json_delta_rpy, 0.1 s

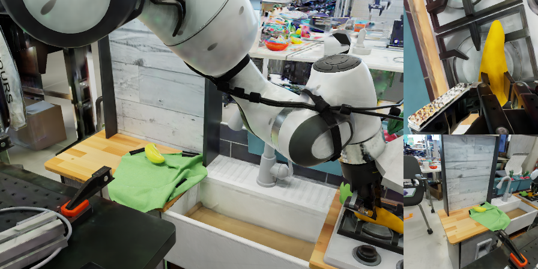R 641 -537 60, 31 -28 -91, -90 21 -38, 18. Camera -37 -529 525, 78 44 -45, 49 -87 0

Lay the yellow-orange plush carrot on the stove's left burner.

{"arm": {"position": {"x": 0.4, "y": -0.2, "z": 0.0}, "grip": 0.00}}
